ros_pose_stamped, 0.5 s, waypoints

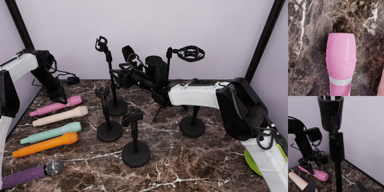R 482 101 241, 57 82 2, 82 -57 -5, 55. L 523 379 55, 16 -24 -96, -88 -47 -3, 56. Camera -171 -21 648, 77 2 -64, 2 -100 -1
right_pose: {position: {x: 0.4824, y: 0.1010, z: 0.2409}, orientation: {x: -0.629, y: -0.311, z: -0.623, w: 0.347}}
right_gripper: {position: 0.0554}
left_pose: {position: {x: 0.5232, y: 0.3787, z: 0.0552}, orientation: {x: 0.846, y: -0.513, z: 0.132, w: 0.064}}
left_gripper: {position: 0.0555}

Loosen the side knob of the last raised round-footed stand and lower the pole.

right_pose: {position: {x: 0.4716, y: 0.0918, z: 0.2289}, orientation: {x: -0.664, y: -0.221, z: -0.571, w: 0.430}}
right_gripper: {position: 0.0498}
left_pose: {position: {x: 0.5201, y: 0.3457, z: 0.1187}, orientation: {x: 0.838, y: -0.501, z: 0.195, w: 0.091}}
left_gripper: {position: 0.0564}
